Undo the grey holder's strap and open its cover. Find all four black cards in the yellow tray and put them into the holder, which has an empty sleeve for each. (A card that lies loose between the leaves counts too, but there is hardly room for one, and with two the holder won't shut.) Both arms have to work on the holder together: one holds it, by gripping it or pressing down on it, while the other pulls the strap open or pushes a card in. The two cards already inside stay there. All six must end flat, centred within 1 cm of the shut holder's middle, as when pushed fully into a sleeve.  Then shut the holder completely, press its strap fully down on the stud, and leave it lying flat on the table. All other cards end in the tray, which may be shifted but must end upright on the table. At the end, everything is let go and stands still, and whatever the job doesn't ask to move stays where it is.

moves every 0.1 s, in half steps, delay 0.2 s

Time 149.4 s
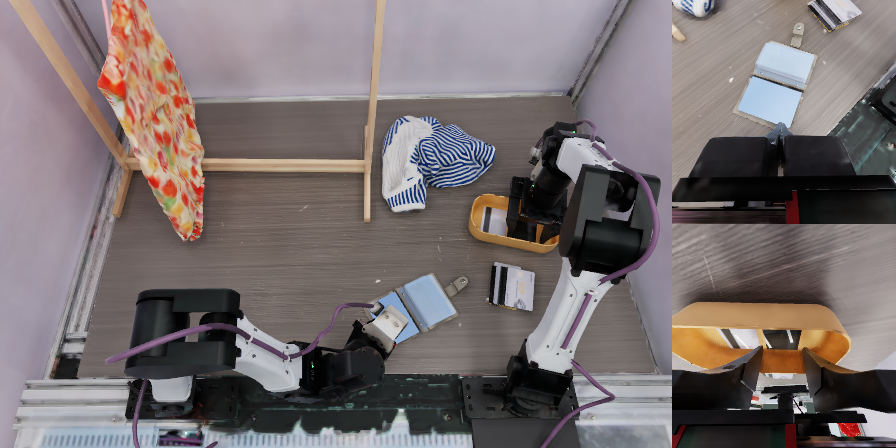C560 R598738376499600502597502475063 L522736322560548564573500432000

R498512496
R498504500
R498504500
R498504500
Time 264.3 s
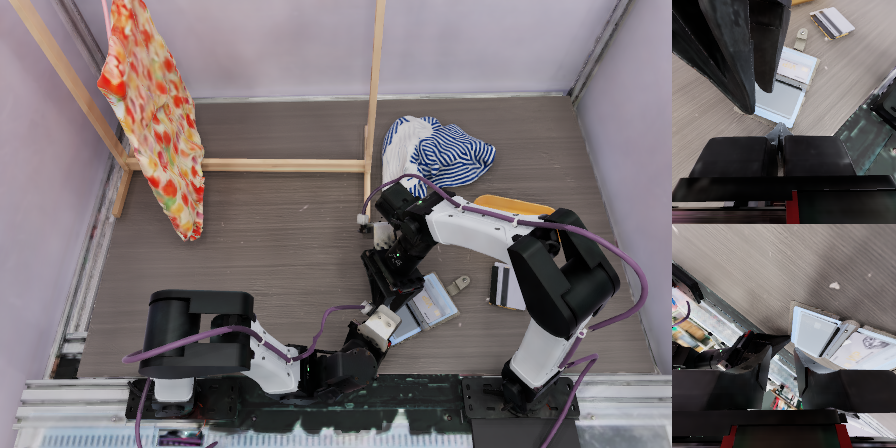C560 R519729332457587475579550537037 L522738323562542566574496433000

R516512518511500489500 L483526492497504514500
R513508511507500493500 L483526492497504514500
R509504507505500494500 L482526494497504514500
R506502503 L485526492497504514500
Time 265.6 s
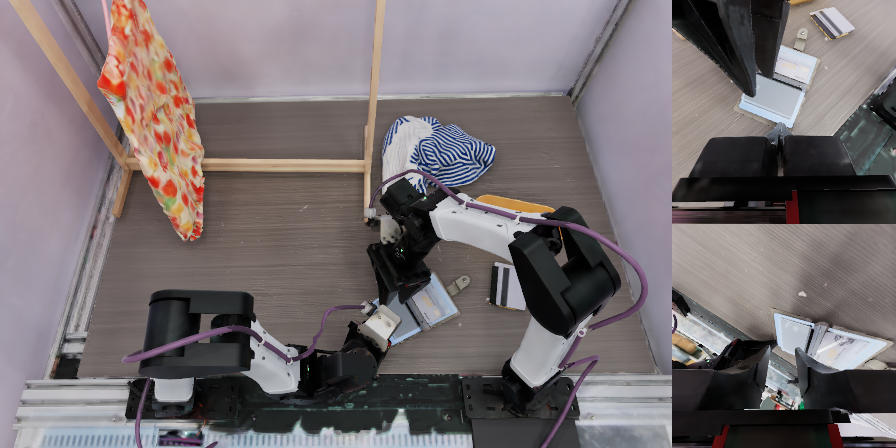C560 R525731338463591484584541536041 L522738323562542566575496433000

R596504488496526478500 L482526494497504514500
R602504486494526475505 L483526492497504514500
R602504484494526475505 L485526492497504514500
R598504484494524477500 L483526492497504514500
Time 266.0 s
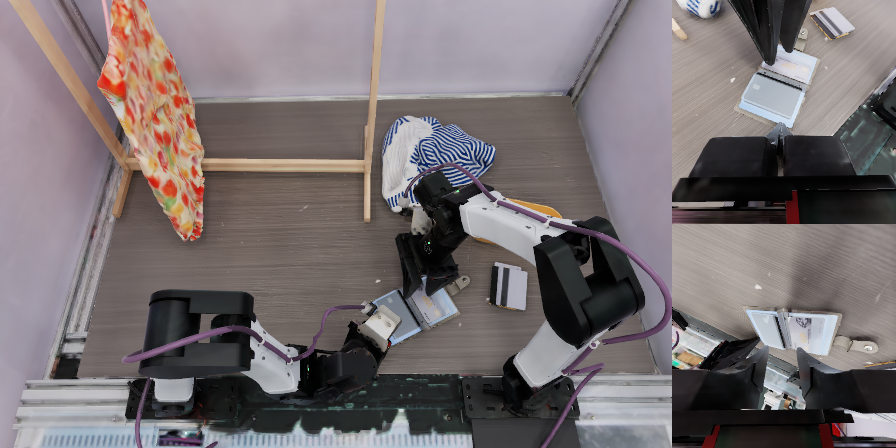C560 R537730342467594492591534523046 L522738323562542566574496433000

R600504482494526477506 L482526494497504514500
R600504482494526477506 L482526494497504514500
R594506481494524477500 L483526492497504514500
R597506480494524477505 L483526492497504514500
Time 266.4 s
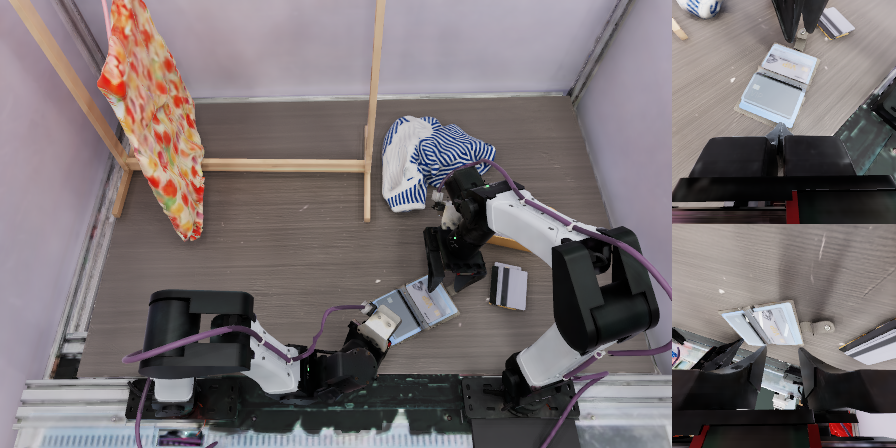C560 R551730345475597497596526509053 L522738323562542566575496433000

R597506480494524477505 L482526494497504514500
R593504479494524477500 L482526494497504514500
R591504479492524477506 L483526492497504514500
R581504478492520479505 L485526492497504514500
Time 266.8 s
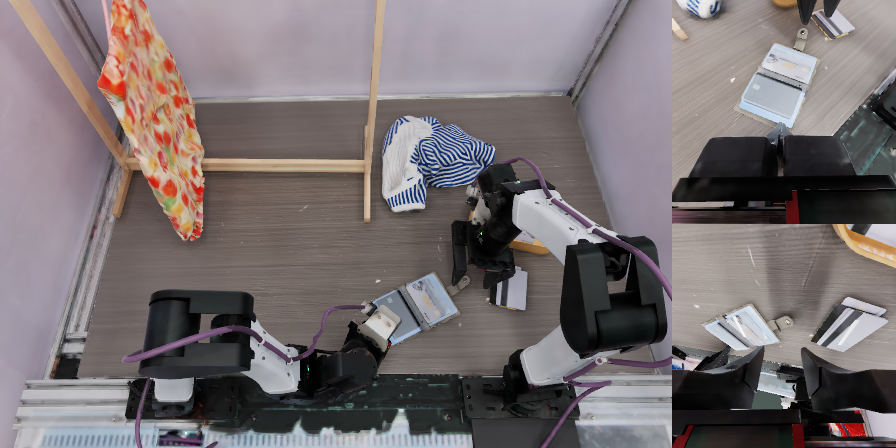C560 R564730347482598502598518495059 L522738323562542566575496433000

R570504479492518483500 L485526492497504514500
R560504480493514485500 L482526494497504514500
R542502480493510489500 L482526494497504514500
R532508481493508489500 L483526492497504514500
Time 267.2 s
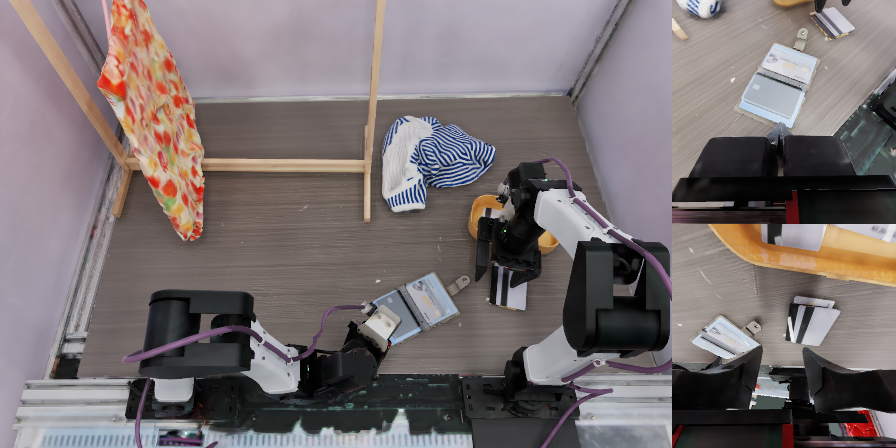C560 R577730348492600504598509482064 L522738323562542566575496433000

R526512483493506491500 L485526492497504514500
R524514482495506493500 L483526492497504514500
R522518480493506493500 L483526492497504514500
R520520482493506493500 L483526492497504514500
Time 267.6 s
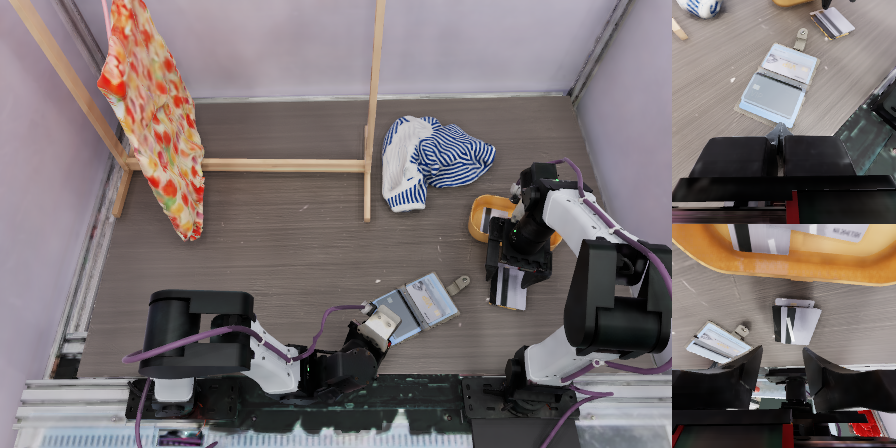C560 R582730348495600504597506478064 L522738323562542566575496433000

R518524482493506493500 L483526492497504514500
R518524482493506493500 L482526494497504514500
R516524482492504495500 L485526492497504514500
R510520479492504495500 L483526492497504514500
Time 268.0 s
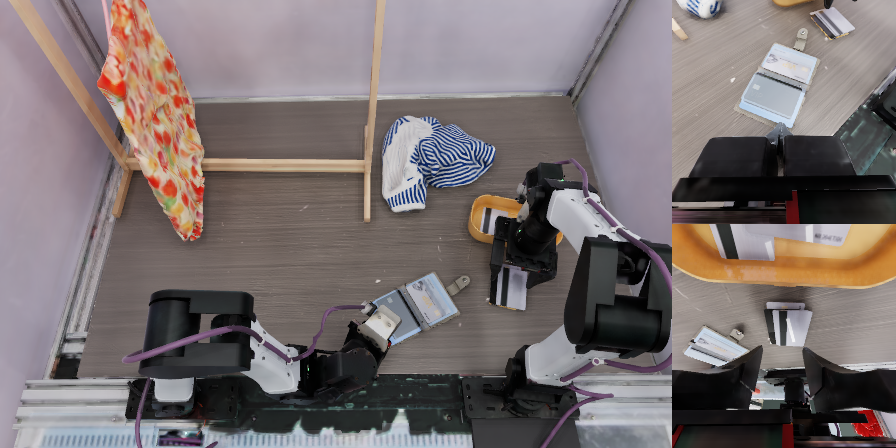C560 R584731349497600504597504475064 L522738323562542566575496433000

R506518477492502497500 L485526492497504514500
R502516476492502497500 L483526492497504514500
R502516476492502497500 L485526492497504514500
R502516476492502497500 L483526492497504514500
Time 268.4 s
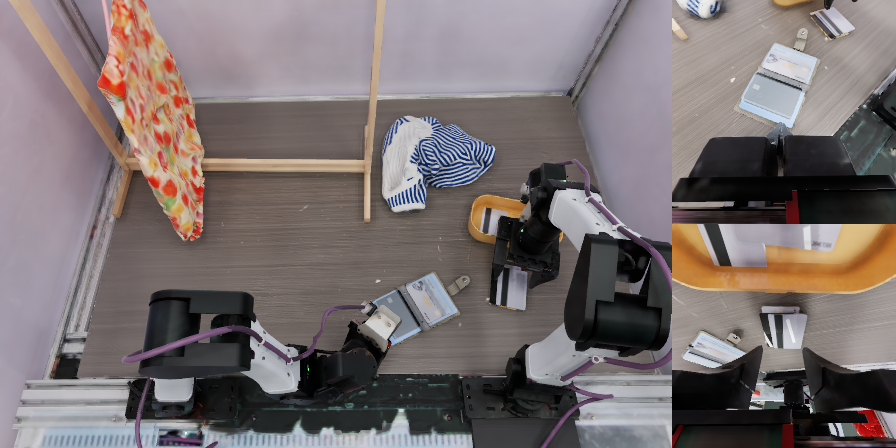C560 R585732349498600505597503475064 L522738323562542566575496433000

R502514478492502499500 L483526492497504514500
R501508488 L482526494497504514500
R500502496 L482526494497504514500
L483526492497504514500
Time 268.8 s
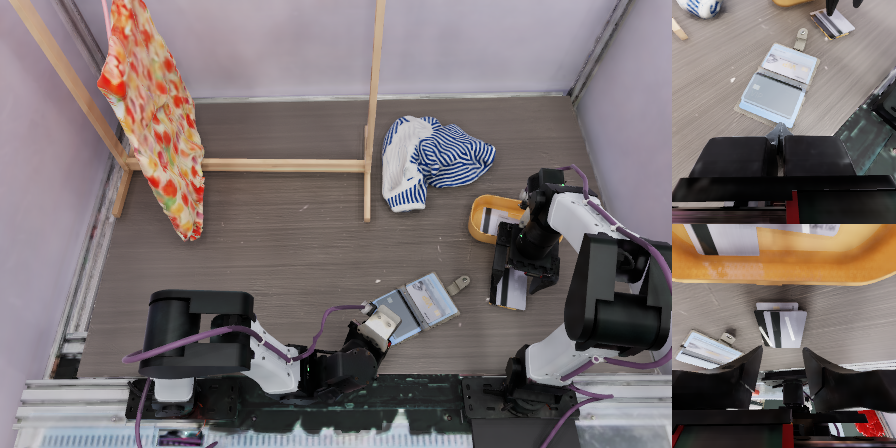C560 R586733346499600502597502474064 L522738323562542566575496433000

L483526492497504514500
L485526492497504514500
L483526492497504514500
L483526492497504514500
R500510498500498500507 L483526492497504514500
R500518500500498500507 L483526492497504514500
R502522500500498500506 L483526492497504514500
R503522506 L485526492497504514500
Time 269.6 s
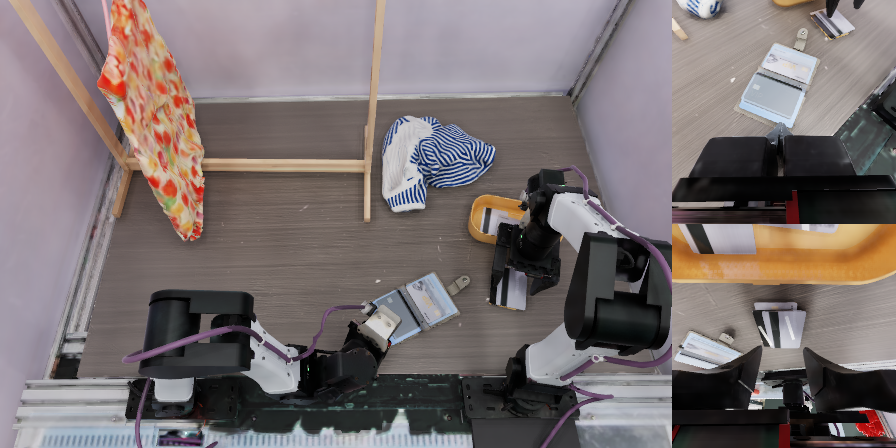C560 R586734346499600501597502474068 L522738323562542566575496433000

R503516508504496500500 L483526492497504514500
R503516510506496501500 L483526492497504514500
R503518508 L483526492497504514500
R503516508 L485526492497504514500
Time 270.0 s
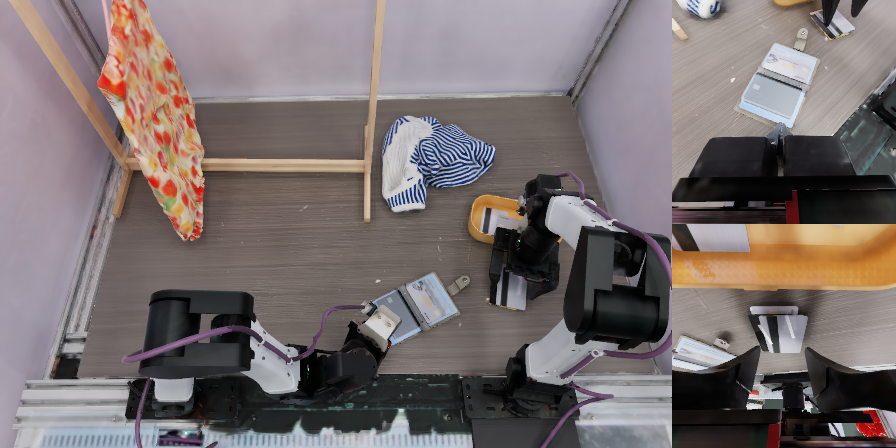C560 R586737345498600500597501474071 L522738323562542566575496433000

R501512508 L483526492497504514500
R501504508 L483526492497504514500
R501502508 L485526492497504514500
R501500508 L483526492497504514500
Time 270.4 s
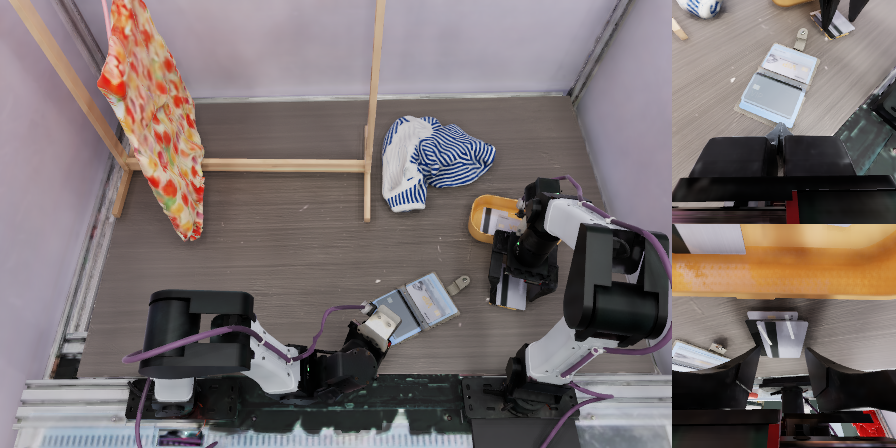C560 R586739345498600500597501475071 L522738323562542566575496433000

R501500508 L483526492497504514500
R501500508 L483526492497504514500
R499500508 L483526492497504514500
R499500506 L485526492497504514500
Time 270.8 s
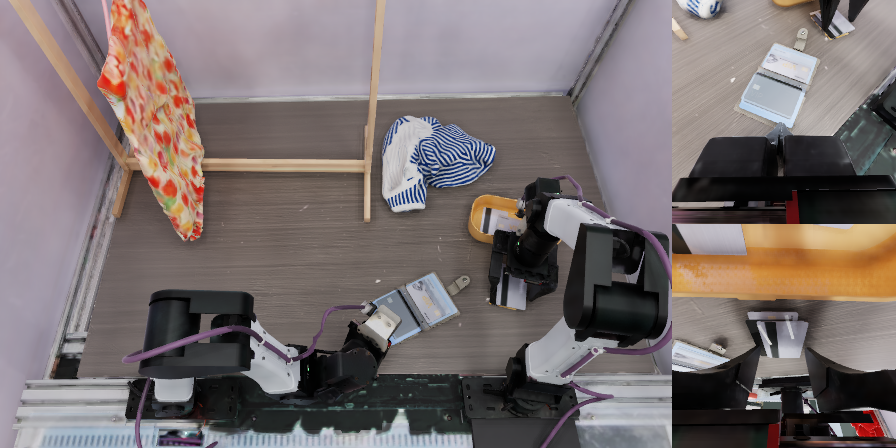C560 R586740346498600500597502475071 L522738323562542566575496433000

R499500506 L483526492497504514500
R499500506 L485526492497504514500
R500500504 L483526492497504514500
L483526492497504514500
L485526492497504514500
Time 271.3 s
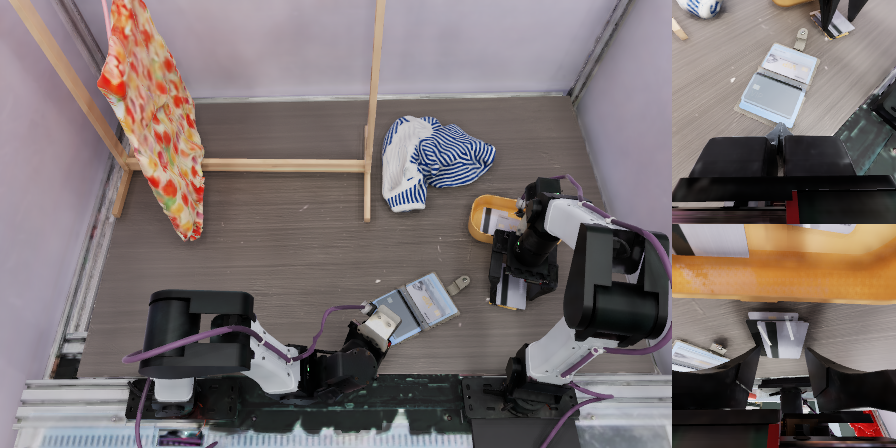C560 R586740346498600501597502476071 L522738323562542566575496433000

L485526492497504514500
L483526492497504514500
R500500502500502500479 L483526492497504514500
R500500502500502500479 L485526492497504514500
R502500500500502498484 L485526492497504514500
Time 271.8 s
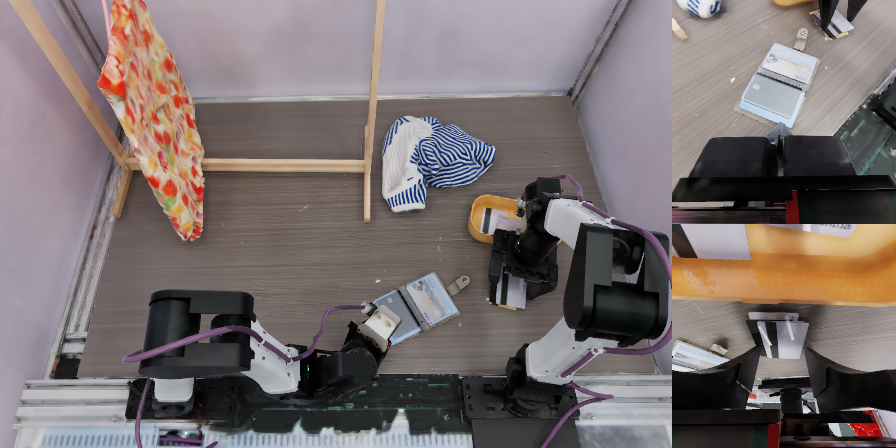C560 R586740346498600502597503476069 L522738323562542566575496433000

R506500497 L485526492497504514500
R504500496 L485526492497504514500
R504500496 L483526492497504514500
R506494501500500496506 L483526492497504514500
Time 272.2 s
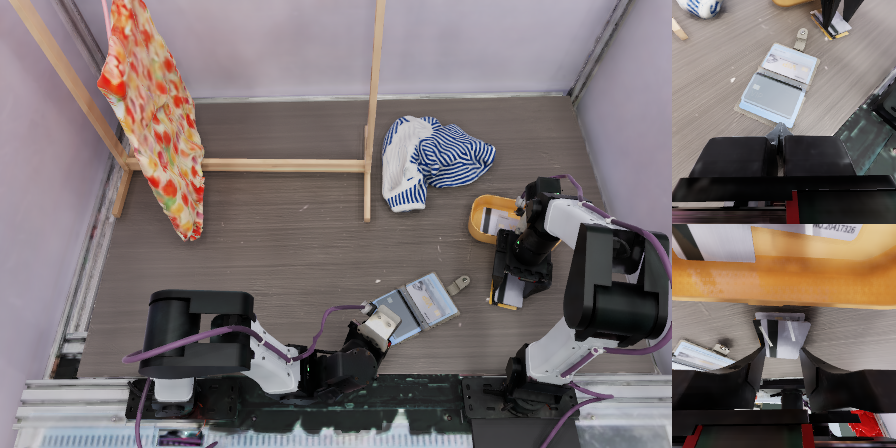C560 R585740347497600502597504476054 L522738323562542566575496433000

R506490503504500496500 L483526492497504514500
R506482505504500496500 L483526492497504514500
R505476507506500497500 L485526492497504514500
R502464502500500498500 L483526492497504514500
R496454498494500501500 L485526492497504514500
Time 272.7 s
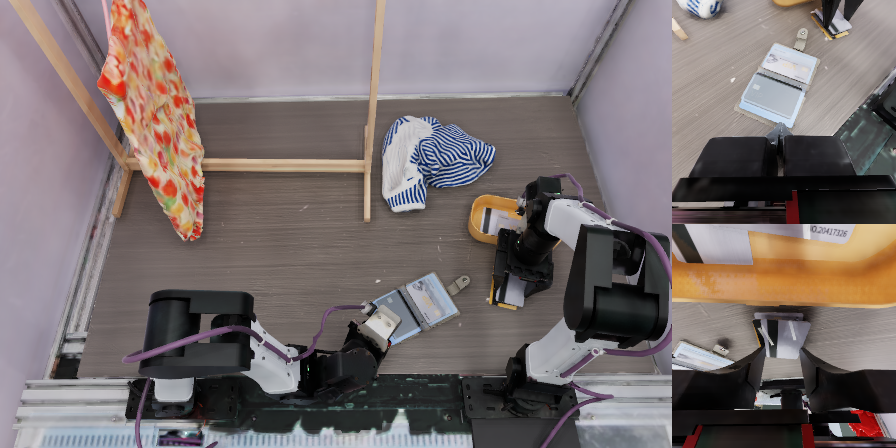C560 R586739347499600503597502476054 L522738323562542566575496433000

R494458495494500503500 L483526492497504514500
R494462499496500504500 L483526492497504514500
R492472497 L483526492497504514500
R492474499 L485526492497504514500
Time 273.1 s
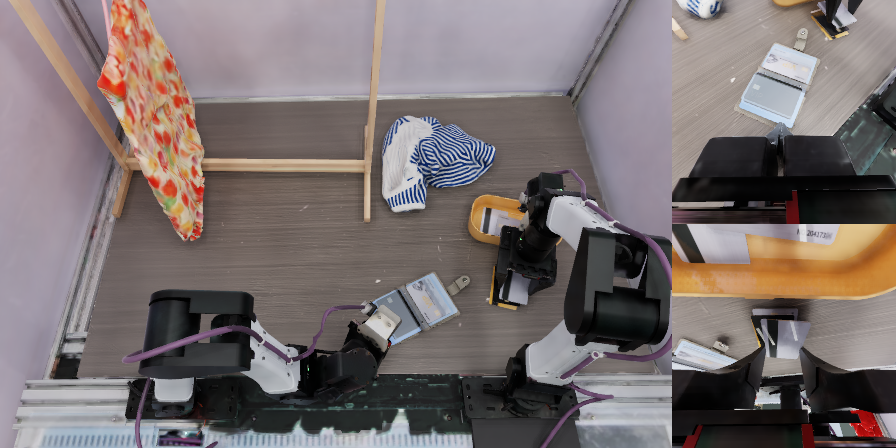C560 R587737347501600503597500475054 L522738323562542566575496433000

R492474503 L485526492497504514500
R491474505 L485526492497504514500
R493478507 L485526492497504514500
R492486503 L483526492497504514500
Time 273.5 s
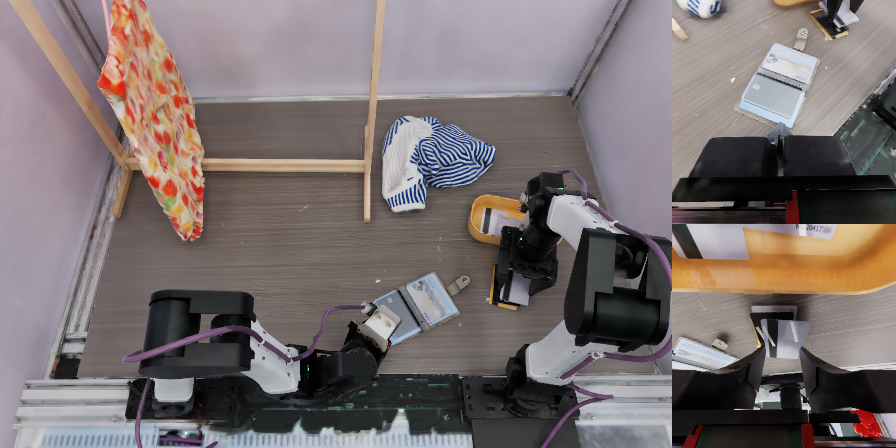C560 R587736347501600501597500475054 L522738323562542566575496433000

R492494499 L485526492497504514500
R492500497 L483526492497504514500
L483526492497504514500
L485526492497504514500
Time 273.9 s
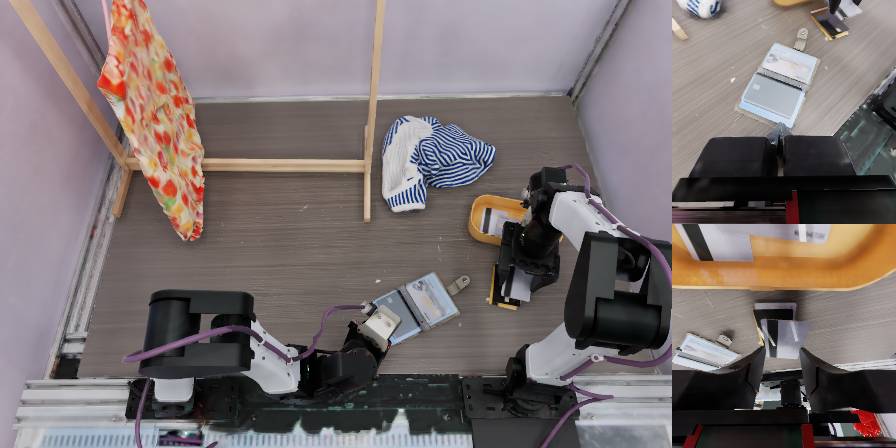C560 R587733347500600502597500475054 L522738323562542566575496433000

L485526492497504514500
L483526492497504514500
L485526492497504514500
R502466518500462500500 L485526492497504514500
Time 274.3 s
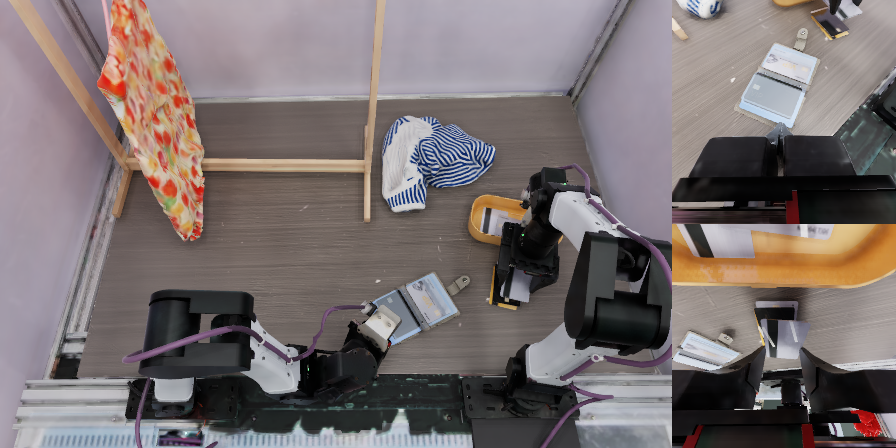C560 R587733347500600502597501475054 L522738323562542566575496433000

R503428534500426500500 L485526492497504514500
R510428563500392500500 L483526492497504514500
R515452572496374500500 L483526492497504514500
R523492569486366499500 L485526492497504514500
R529514569482362496500 L483526492497504514500
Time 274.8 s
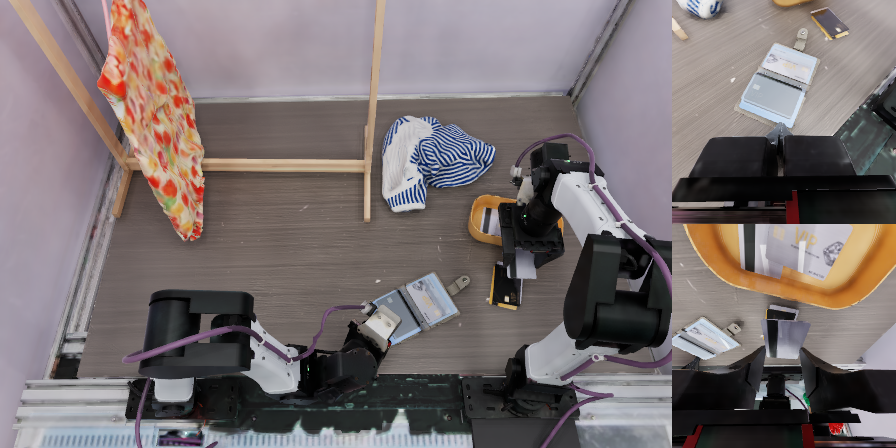C560 R588721359499600509599500511054 L522738323562542566575496433000

R530514581486360497500 L483526492497504514500
R531508594492358499500 L485526492497504514500
R526520585494370499500 L485526492497504514500
R521534572492382499500 L485526492497504514500
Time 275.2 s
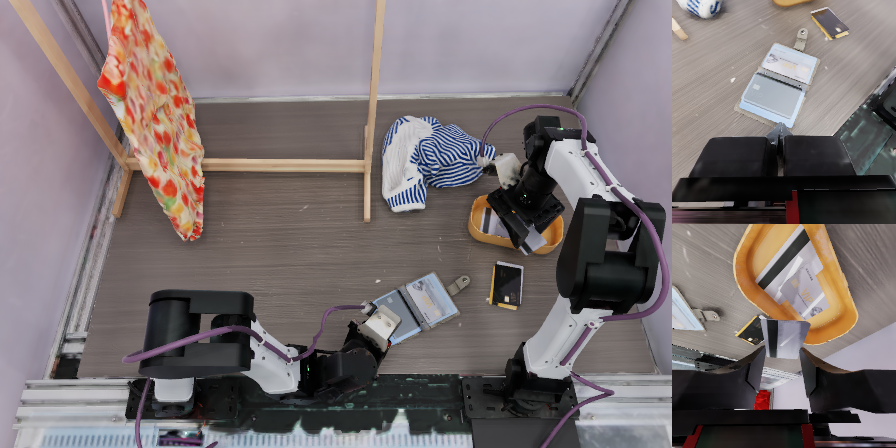C560 R592722370498600503580499560054 L522738323562542566575496433000

R513562535490418501500 L485526492497504514500
R505580515492446501500 L485526492497504514500
R500588504494470501500 L485526492497504514500
R498596498496482502500 L485526492497504514500
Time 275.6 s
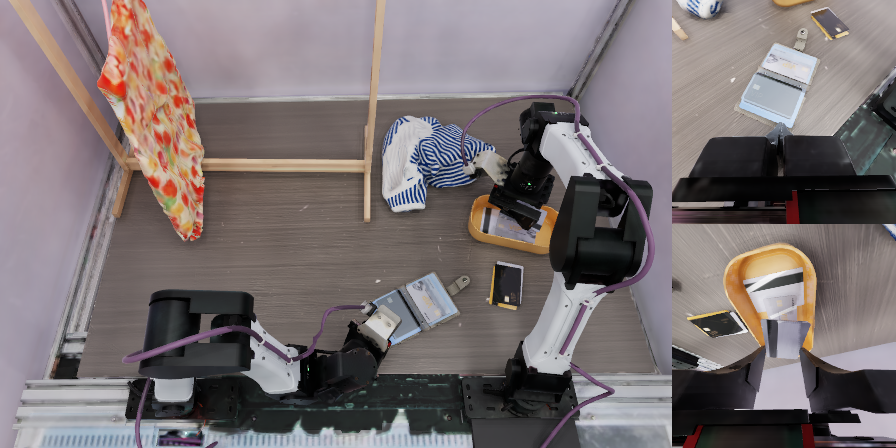C560 R595726381498600500540501592054 L522738323562542566575496433000

R499580494496490502500 L485526492497504514500
R499558494496492502500 L485526492497504514500
R499536494498494502500 L485526492497504514500
R499526494496494502500 L485526492497504514500
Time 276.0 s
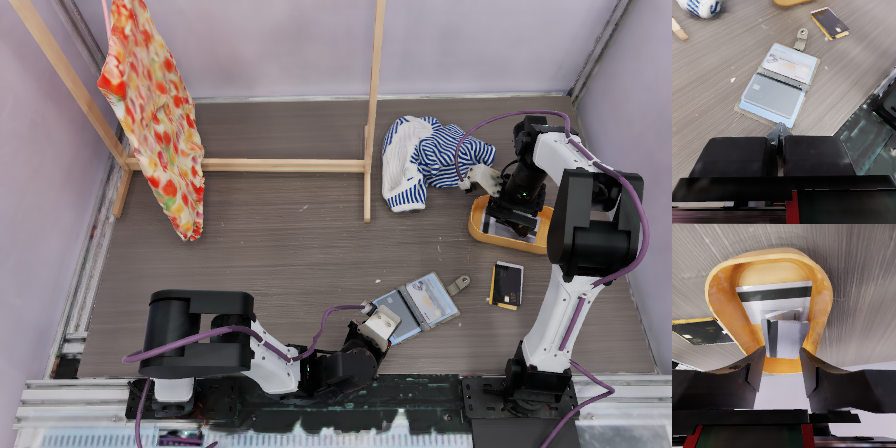C560 R596734382498600500536501593054 L522738323562542566575496433000

R497526488494496501500 L485526492497504514500
R497526486494496501500 L485526492497504514500
R497526486494496501500 L485526492497504514500
R497522486494496501500 L483526492497504514500
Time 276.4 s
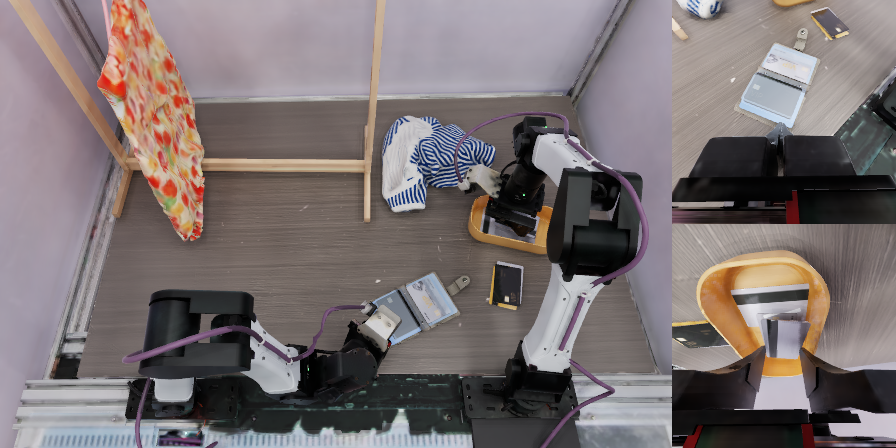C560 R596735383498600501535500594054 L522738323562542566575496433000

R499512494 L485526492497504514500
L485526492497504514500
L485526492497504514500
L485526492497504514500
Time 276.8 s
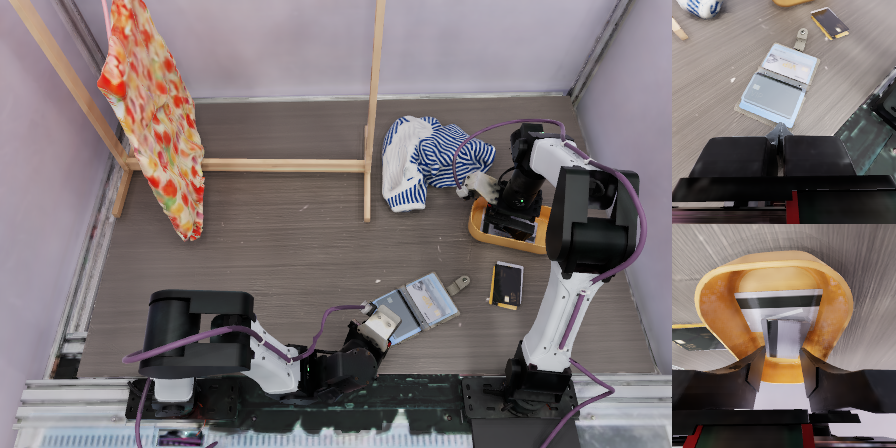C560 R595738381498600498533503594054 L522738323562542566575496433000

L485526492497504514500
R500498500500502500514 L483526492497504514500
R500498500500502500510 L485526492497504514500
R500498500500502500507 L483526492497504514500
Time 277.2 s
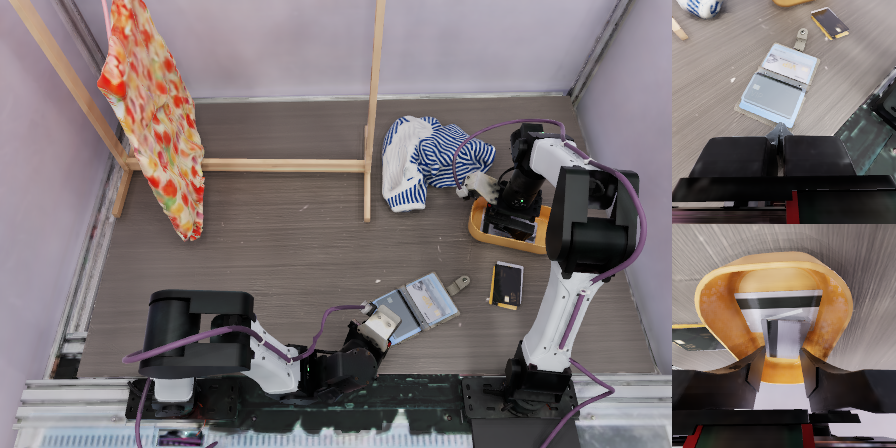C560 R595738381498600498533503594055 L522738323562542566575496433000

L483526492497504514500
L483526492497504514500
L485526492497504514500
L483526492497504514500
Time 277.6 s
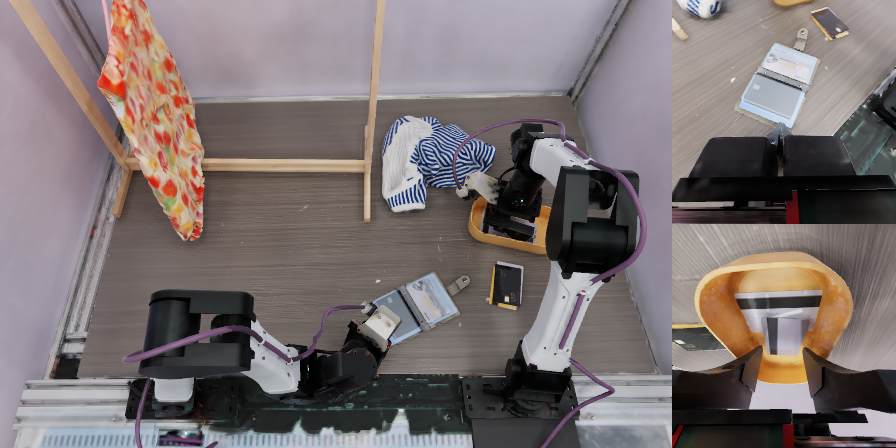C560 R595738381498600498533503594064 L522738323562542566575496433000

R501472506508500499500 L485526492497504514500
R503446514516500498500 L485526492497504514500
R500412504516502498500 L485526492497504514500
R497380494516502498500 L485526492497504514500
R491396473512528499500 L485526492497504514500
R484426456506554501500 L483526492497504514500
R478466439502576502500 L485526492497504514500
R473494425496588502500 L483526492497504514500
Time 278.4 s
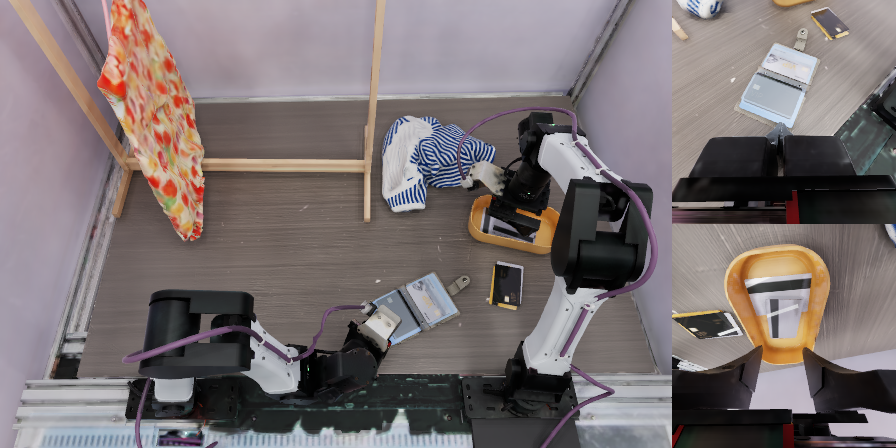C560 R595726380498600505538496593064 L522738323562542566575496433000

R470508415494594503500 L485526492497504514500
R472506419498596502500 L485526492497504514500
R474504423500598500500 L485526492497504514500
R475502431504598498500 L485526492497504514500
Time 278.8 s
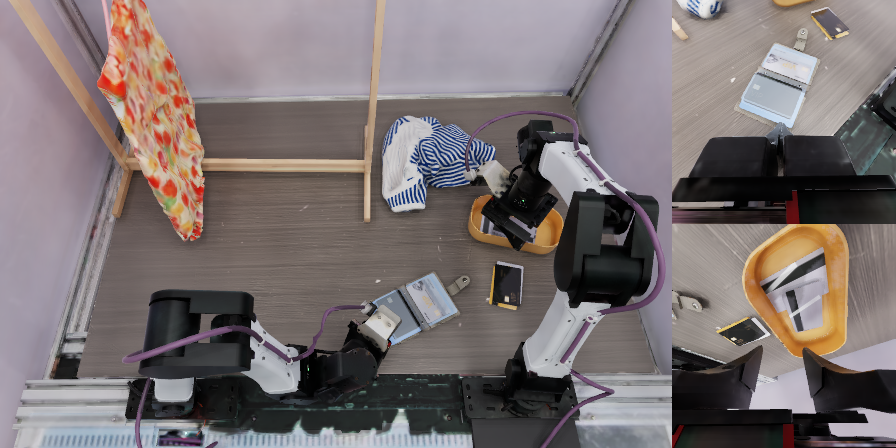C560 R592726369498600501570501572064 L522738323562542566575496434000

R474504437506598497500 L483526492497504514500
R476508439506600497500 L485526492497504514500
R476510437504600496500 L485526492497504514500
R478510439504600496500 L485526492497504514500
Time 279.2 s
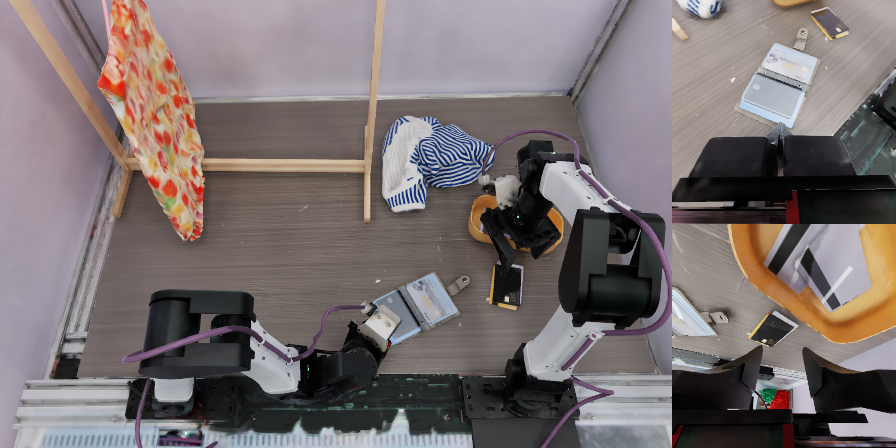C560 R587729355497600499596503529064 L522738323562542566575496434000

R481522450504588496500 L485526492497504514500
R486534462506576497500 L485526492497504514500
R494530483506552497500 L485526492497504514500
R502518500509532495500 L485526492497504514500
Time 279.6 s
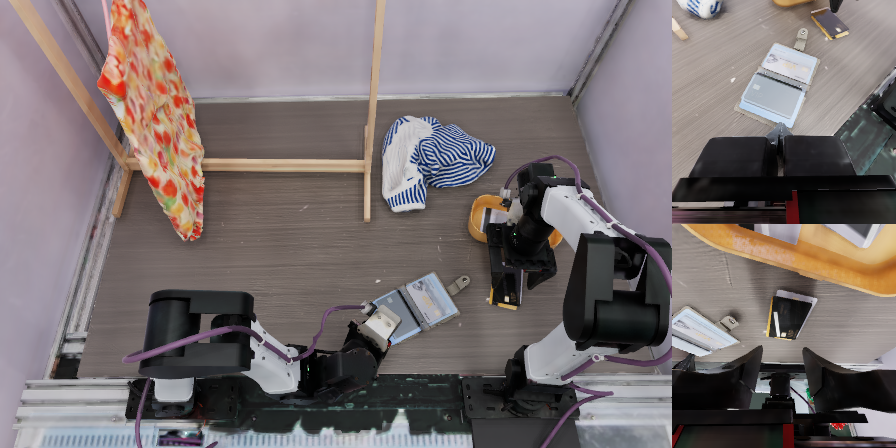C560 R582732344497600498599503488064 L522738323562542566575496434000

R507502515511518495500 L485526492497504514500
R509498515509510495500 L485526492497504514500
R507498509507508495500 L485526492497504514500
R509498507506506497500 L485526492497504514500
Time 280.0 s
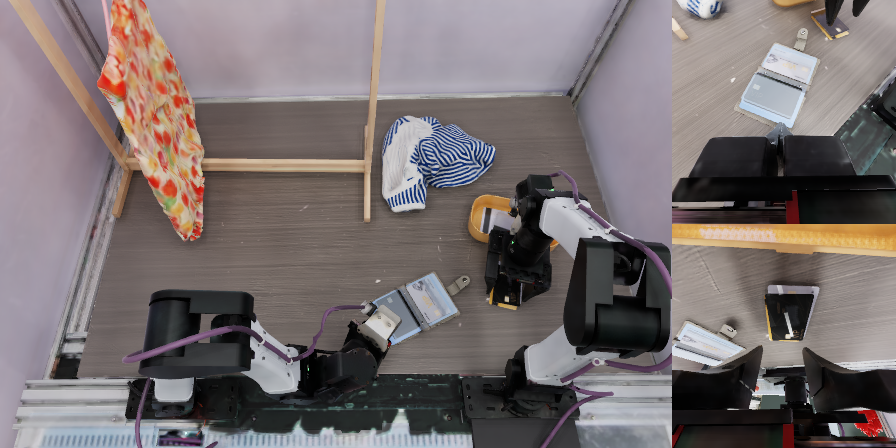C560 R581734343497600499597503477064 L522738323562542566575496434000

R508498505506504497500 L485526492497504514500
R508498501 L485526492497504514500
R506500499 L483526492497504514500
R504502498 L485526492497504514500
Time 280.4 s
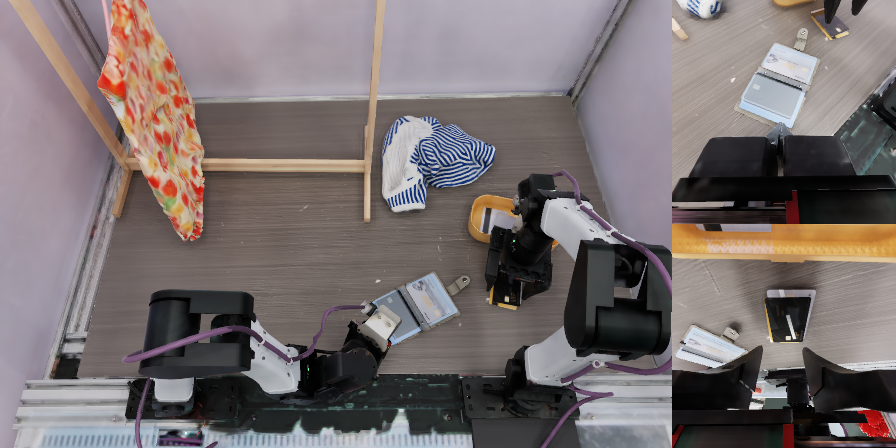C560 R582734344497600501597503474064 L522738323562542567575496434000

L485526492497504514500
L485526492497504514500
L485526492497504514500
L483526492497504514500
